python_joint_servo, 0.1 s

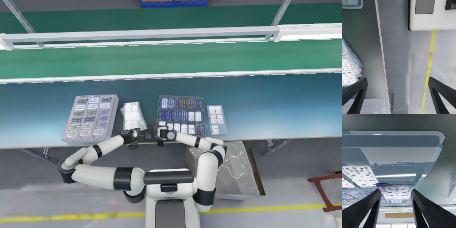R joints -32 24 -66 -109 -90 -12 -78, 437 52 49, 55 -3 -84, 7 100 1, 43. L joints -76 77 -89 -133 6 43 -55, 300 215 153, -1 -2 -100, -100 1 1, 89. Camera -114 -9 1264, 48 -1 -87, -3 -100 -1
right.servo_j([-0.567, 0.424, -1.158, -1.900, -1.568, -0.209, -1.365])
right.gripper.move(0.043)
left.servo_j([-1.329, 1.348, -1.550, -2.327, 0.099, 0.757, -0.959])
left.gripper.move(0.089)

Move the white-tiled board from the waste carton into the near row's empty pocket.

right.servo_j([-0.565, 0.413, -1.166, -1.889, -1.574, -0.211, -1.379])
right.gripper.move(0.039)
